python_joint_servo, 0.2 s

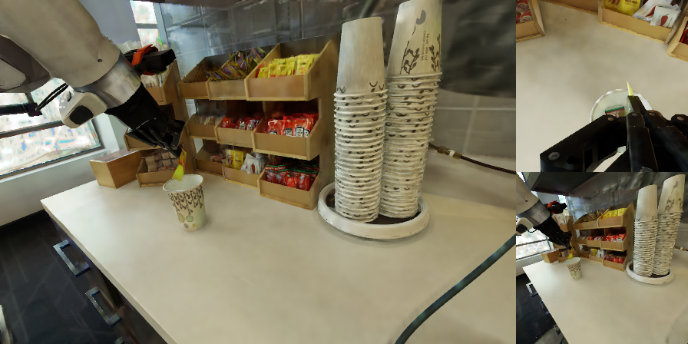R joints -38 -34 31 -156 65 144 103, 471 -25 190, 55 22 -81, 38 -93 0, 0. Camera 206 -510 342, 67 63 -39, 65 -75 -11
arm.servo_j([-0.659, -0.595, 0.544, -2.727, 1.141, 2.514, 1.792])
arm.gripper.move(0.000)

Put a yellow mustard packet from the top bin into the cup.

arm.servo_j([-0.654, -0.516, 0.582, -2.741, 1.194, 2.601, 1.734])
